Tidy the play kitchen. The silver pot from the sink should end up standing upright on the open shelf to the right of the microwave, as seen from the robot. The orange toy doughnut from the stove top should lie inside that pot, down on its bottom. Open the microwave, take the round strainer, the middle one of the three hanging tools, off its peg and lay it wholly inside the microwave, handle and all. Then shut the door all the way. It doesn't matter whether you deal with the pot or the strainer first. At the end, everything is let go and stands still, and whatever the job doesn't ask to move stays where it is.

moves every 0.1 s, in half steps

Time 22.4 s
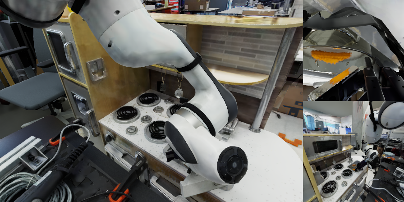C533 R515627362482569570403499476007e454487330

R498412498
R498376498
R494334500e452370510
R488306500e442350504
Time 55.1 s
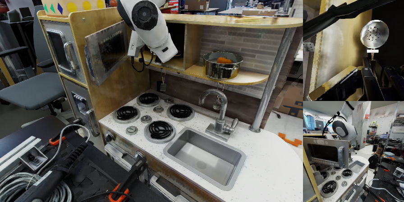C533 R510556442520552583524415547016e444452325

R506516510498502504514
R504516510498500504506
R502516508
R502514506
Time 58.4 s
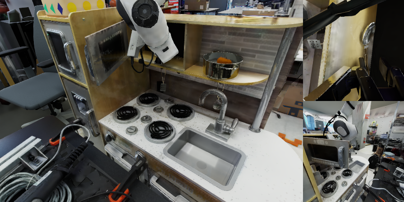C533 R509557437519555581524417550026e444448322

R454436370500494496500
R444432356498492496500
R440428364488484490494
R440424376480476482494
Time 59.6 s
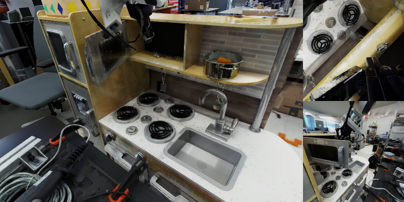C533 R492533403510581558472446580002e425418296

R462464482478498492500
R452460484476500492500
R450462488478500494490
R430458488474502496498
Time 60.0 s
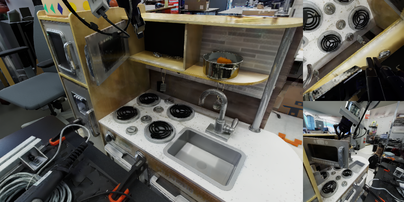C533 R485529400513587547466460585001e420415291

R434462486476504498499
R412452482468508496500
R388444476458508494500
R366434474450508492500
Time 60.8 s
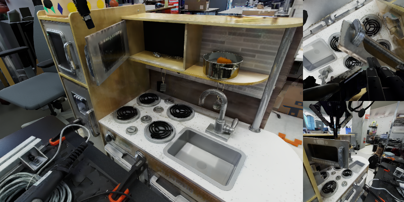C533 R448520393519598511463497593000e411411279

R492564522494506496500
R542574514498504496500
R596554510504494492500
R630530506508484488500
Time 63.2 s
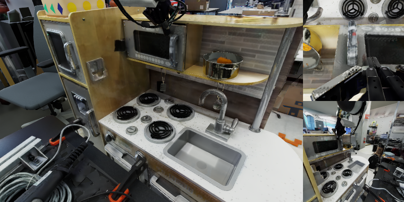C533 R510530409529589535423500564000e430423303

R504490510
R486484482500500500500
R466468452498500502533
R448454426496500504533
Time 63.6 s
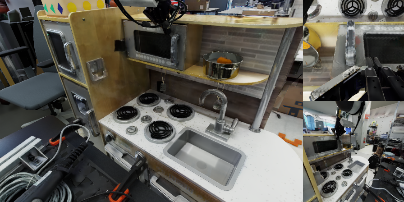C533 R510530411529589535423500564003e430424304

R430438400492502506540
R418430380490500510540
R430444396490500508540
R446462420492502506540
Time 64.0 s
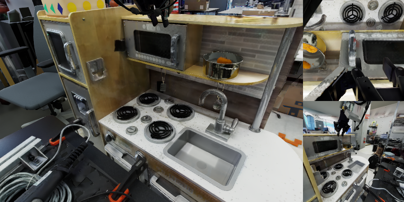C533 R503521401527590534423499563041e424417294

R464484442494502504540
R474498460494502504539
R480504468494502502530
R484502472494502502522
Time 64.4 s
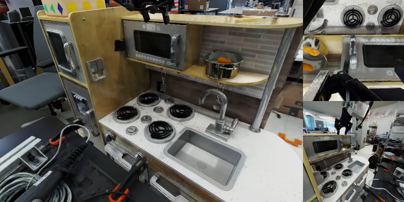C533 R501521397526591533422499563075e422415290

R486498476496502502513
R488492484
R494492490
R498494496
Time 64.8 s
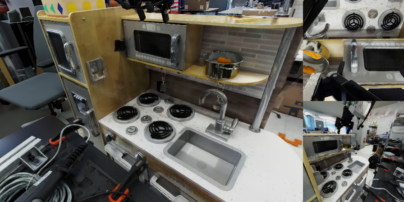C533 R499520394525591531423500564084e421414288

hold
R502502502
R502504504
R502504504
R502504504
R502504504
R504504504
R504504504
R504502504
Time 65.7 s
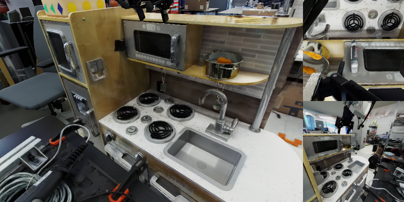C533 R499520394525592531423500564084e421414287

R504502504
R504500506
R504498506
R504498506
R504498506
R504498506
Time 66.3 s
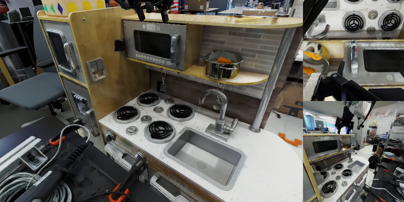C533 R499520394525592531423500564084e421414287

R504498504
R502498504
hold
hold
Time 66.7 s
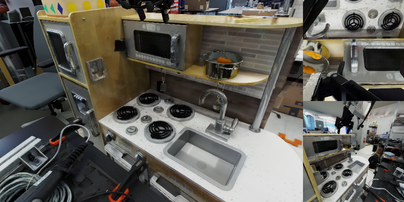C533 R499520395525592531423500564084e421414288

hold
hold
hold
hold
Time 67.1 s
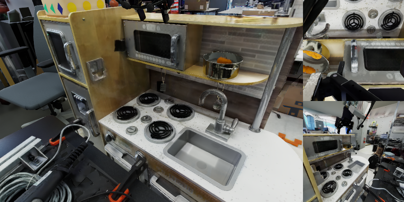C533 R499520395526592531423500564084e421414288

hold
hold
hold
hold
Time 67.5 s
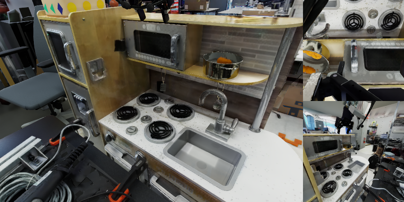C533 R499520395526592531423500564084e421414288

done
